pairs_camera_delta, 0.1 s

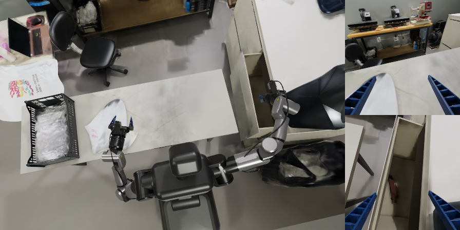R 648 -144 1415, 6 -34 94, 93 -33 -18, 100. L -334 20 1420, 8 -86 50, 100 8 -2, 101. Camera 1570, -4 -27 -96

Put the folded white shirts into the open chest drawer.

R: position x=+1 y=+1 z=+0 rotation rx=+0.0 ry=+0.1 rz=+0.1 grip=+1 | L: position x=-3 y=+3 z=+3 rotation rx=-0.8 ry=-0.8 rz=+0.3
